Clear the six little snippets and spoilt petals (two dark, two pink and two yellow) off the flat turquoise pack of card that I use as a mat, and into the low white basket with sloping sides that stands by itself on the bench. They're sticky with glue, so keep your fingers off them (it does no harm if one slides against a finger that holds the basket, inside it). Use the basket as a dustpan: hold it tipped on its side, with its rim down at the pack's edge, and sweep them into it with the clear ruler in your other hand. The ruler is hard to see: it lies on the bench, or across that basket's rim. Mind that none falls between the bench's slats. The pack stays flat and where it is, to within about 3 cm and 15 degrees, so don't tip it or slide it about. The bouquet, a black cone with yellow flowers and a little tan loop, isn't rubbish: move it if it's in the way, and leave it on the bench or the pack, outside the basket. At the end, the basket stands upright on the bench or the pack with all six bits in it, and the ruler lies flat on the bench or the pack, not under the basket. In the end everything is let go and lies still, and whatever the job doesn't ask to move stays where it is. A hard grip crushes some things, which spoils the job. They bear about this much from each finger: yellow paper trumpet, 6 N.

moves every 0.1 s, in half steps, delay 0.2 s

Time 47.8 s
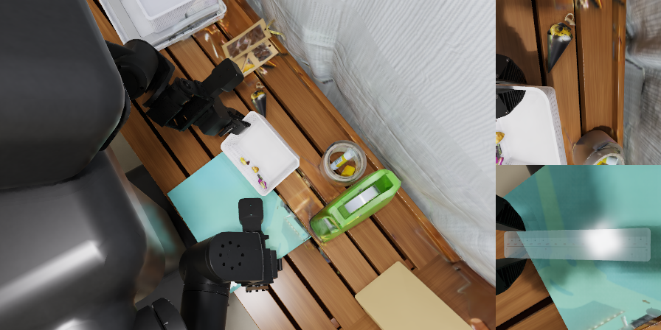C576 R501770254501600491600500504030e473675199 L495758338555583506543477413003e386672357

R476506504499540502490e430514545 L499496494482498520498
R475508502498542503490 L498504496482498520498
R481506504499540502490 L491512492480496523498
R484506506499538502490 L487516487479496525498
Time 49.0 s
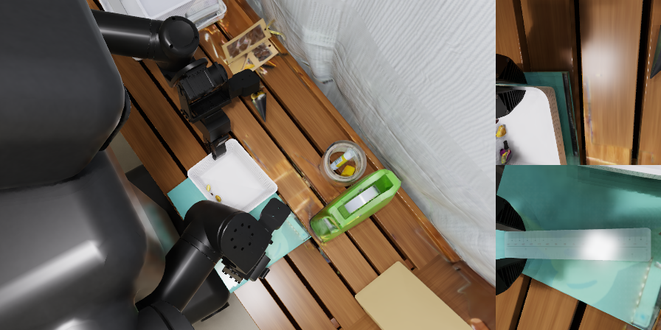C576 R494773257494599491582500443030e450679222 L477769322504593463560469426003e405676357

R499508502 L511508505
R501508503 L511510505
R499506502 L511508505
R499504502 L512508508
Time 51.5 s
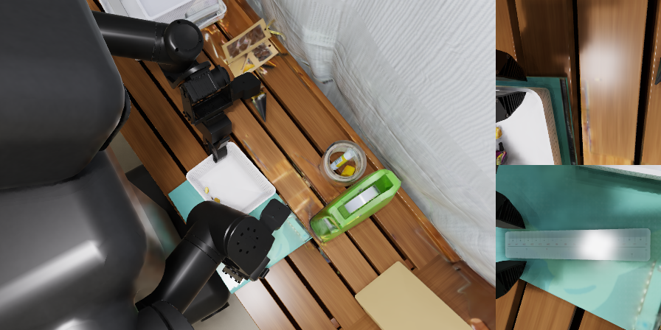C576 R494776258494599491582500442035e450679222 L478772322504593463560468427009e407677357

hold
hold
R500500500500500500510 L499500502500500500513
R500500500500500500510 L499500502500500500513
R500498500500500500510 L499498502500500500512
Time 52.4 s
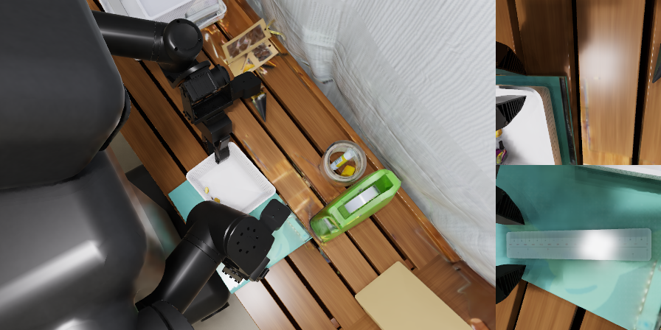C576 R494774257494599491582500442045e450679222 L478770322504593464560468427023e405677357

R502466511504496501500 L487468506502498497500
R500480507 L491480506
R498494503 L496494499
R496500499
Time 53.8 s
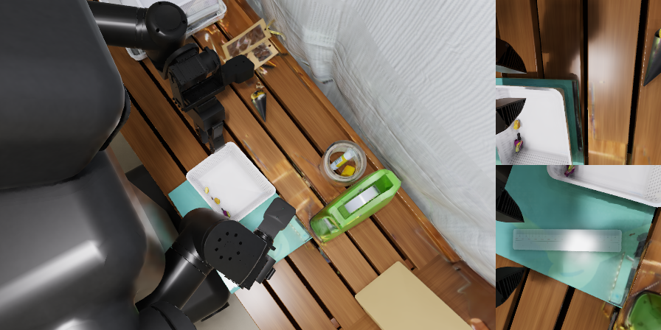C576 R499762260501600504583501444052e444677217 L476757327507594465561469427031e398674360

R504492501 L498492503
R502498497
hold
hold
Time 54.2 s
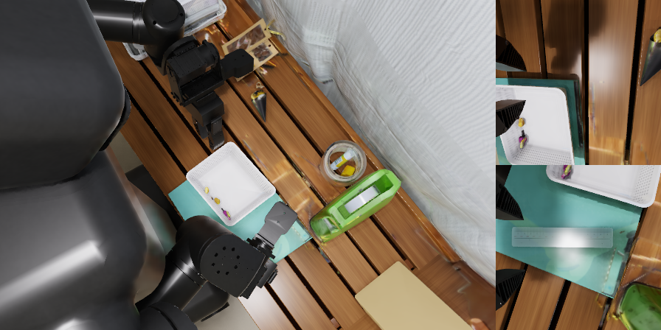C576 R500760260503600508583502444055e441676215 L476755327507594465561469427033e397674361

hold
hold
hold
hold
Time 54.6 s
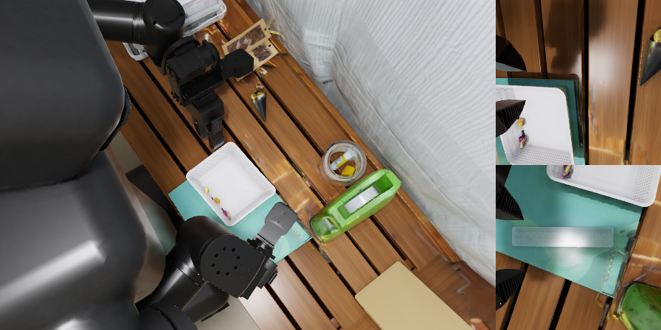C576 R500760260503600508583502444055e441676215 L476755327507594465561469427033e397674361

hold
hold
hold
hold
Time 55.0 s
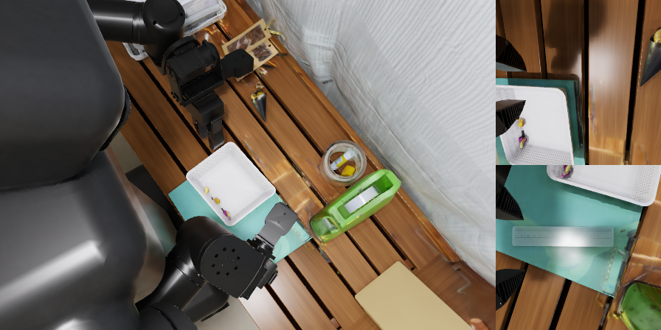C576 R500760260503600508582502443055e441676215 L476755327507594465561469427033e397674361

hold
hold
hold
hold
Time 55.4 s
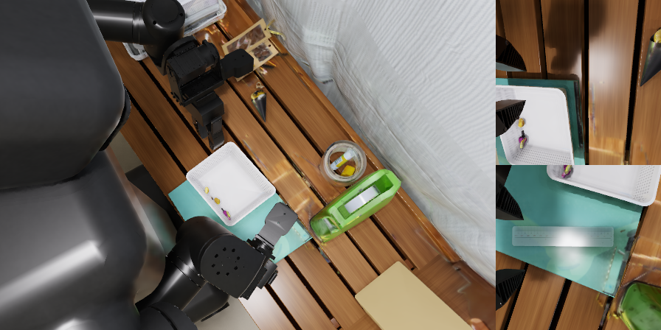C576 R500760260503600508582502443055e441676215 L476755327507594465561469427033e397674361

done
